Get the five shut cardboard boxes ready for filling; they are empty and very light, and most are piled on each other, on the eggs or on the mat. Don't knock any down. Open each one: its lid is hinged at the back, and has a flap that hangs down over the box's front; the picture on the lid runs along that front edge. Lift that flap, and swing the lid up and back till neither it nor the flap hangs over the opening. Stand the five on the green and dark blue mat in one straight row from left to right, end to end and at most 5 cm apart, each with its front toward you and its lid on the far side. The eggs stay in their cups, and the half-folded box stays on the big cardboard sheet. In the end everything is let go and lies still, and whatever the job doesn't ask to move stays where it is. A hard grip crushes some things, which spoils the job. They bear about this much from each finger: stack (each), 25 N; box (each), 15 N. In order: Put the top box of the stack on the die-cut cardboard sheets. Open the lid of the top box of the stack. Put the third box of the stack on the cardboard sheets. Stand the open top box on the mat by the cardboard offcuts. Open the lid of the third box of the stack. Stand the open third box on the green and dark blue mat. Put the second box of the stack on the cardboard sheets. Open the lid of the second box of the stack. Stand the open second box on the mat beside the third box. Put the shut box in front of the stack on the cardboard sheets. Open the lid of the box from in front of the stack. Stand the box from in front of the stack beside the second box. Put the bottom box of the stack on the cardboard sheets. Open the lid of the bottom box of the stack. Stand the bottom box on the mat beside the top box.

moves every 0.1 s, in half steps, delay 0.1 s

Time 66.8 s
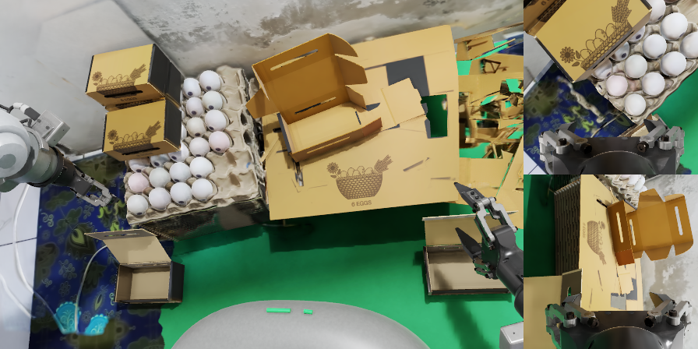C563 R518687301461548578499415552096e586578204 L357680324484598512576520438096e348524281

L532474557502516504500e558478522
L530474559504516504500e567476524
L528474560504516504500
L524476558504516504500
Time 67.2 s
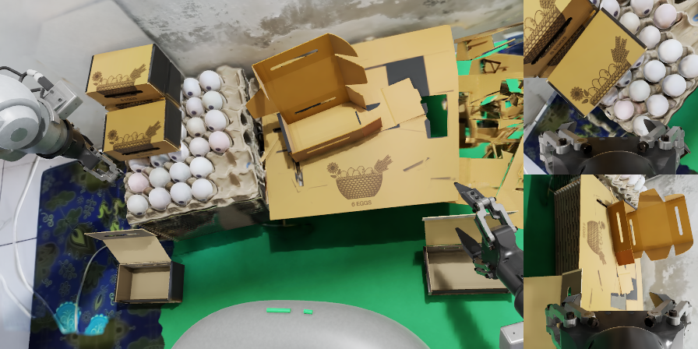C563 R518687301461548578499415552096e586578204 L364674335483597517568524430096e359520285

L528474560504516504500
L530474559502516504500e560486514
L530474561504518504500e564488516
L524474562505516506500
